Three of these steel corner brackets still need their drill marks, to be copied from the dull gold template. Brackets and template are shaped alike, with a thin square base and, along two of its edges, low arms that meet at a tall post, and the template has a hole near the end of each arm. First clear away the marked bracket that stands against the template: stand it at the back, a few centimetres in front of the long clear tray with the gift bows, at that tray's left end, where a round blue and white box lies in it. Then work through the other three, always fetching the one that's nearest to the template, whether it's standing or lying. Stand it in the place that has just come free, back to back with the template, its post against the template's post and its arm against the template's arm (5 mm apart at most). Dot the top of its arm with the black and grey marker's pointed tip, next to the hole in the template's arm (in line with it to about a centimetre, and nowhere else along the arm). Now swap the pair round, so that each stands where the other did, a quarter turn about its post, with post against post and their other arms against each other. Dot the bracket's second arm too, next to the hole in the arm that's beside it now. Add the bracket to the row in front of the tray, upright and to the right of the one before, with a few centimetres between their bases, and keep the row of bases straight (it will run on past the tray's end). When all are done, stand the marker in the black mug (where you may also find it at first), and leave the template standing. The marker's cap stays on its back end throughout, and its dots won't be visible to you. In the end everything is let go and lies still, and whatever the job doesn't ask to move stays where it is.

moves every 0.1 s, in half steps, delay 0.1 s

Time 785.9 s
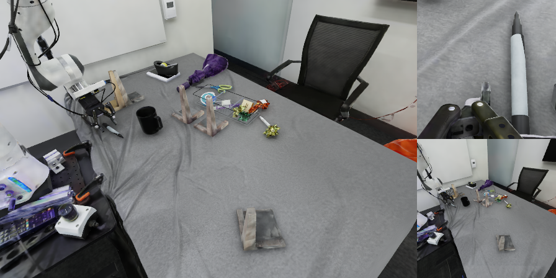C543 R377651436554572456438500422060e362498411

R499500498500500500460
R499500498500500500460
R499502498500500500460
R499502498500500500470
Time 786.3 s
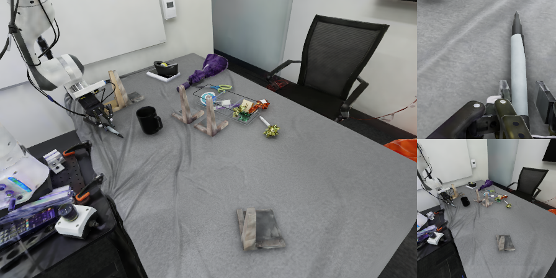C543 R377651436554572456438500422020e362498411

R499500498500500500479
R499500498500500500486
R499500498500500500486
R499500498500500500486
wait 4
R498486501502502499490
R498472504503504498490
R491448528521518492490
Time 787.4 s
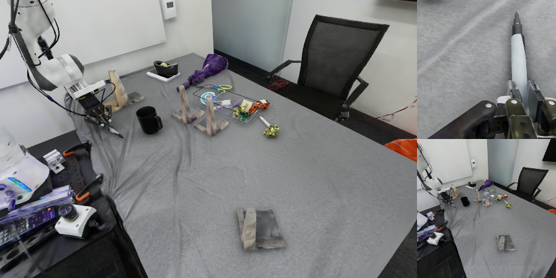C543 R377651436554572456437501422014e361497410

R484426553538532485490
R475416581557548479490
R468416600571558475490
R459426609578566475490
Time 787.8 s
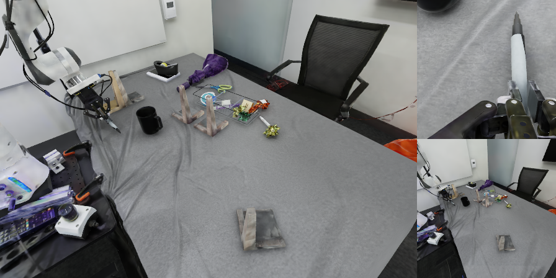C543 R376643446555575464425524438014e359493407

R451434611581570476490
R445438613581574481490
R441440613581574483490
R438438612581576488490
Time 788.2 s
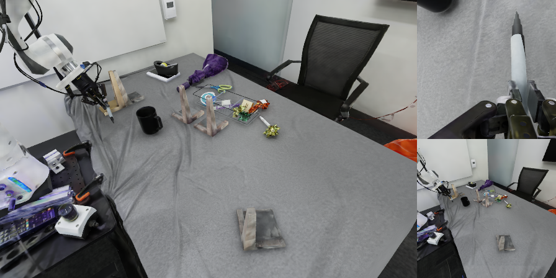C543 R368635462555581478416552483014e354489404

R435436612580576491490
R442434612581576492490
R451434611580578495490
R477438613580578498490
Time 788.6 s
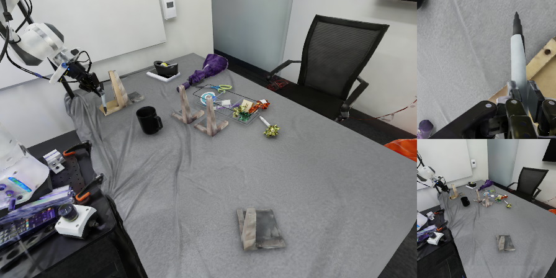C543 R359627478554584492424553537014e349488403

R499440614581578500490
R536448613581578504490
R561454613580576507490
R570468601571566507490
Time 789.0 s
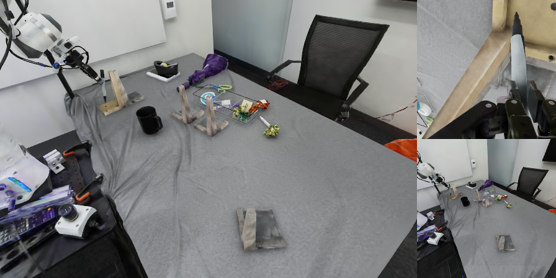C543 R361620494553584505448528581014e348488403

R567480588564558507490
R544504564545540506490
R523524547528524505490
R506532531515512503490
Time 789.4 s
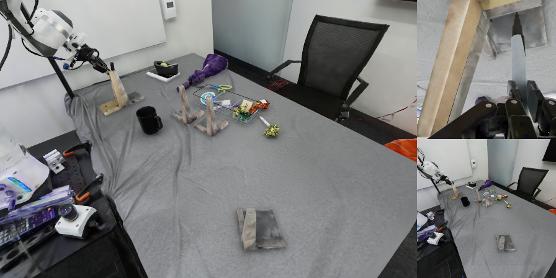C543 R370618503554583514470503595014e349489404

R500532523508504502490
R498522520
R499514519
R504506519
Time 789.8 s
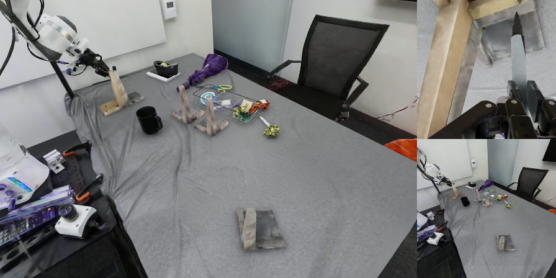C543 R369623504554583515472501596014e350491407

R504500519
R504498519
R503496517
R503496517
